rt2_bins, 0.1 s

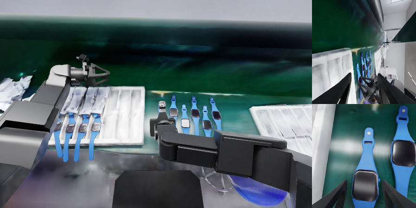R 460 -6 28, 55 5 -83, 6 -100 -2, 56. L 639 236 148, 27 -91 -31, -8 -35 93, 42. Base. Camera 220 24 625, 50 -1 -87, -1 -100 1

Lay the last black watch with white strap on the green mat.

0 123 123 129 125 132 126 110 128 128 128 128 128 128 143 128 128 128
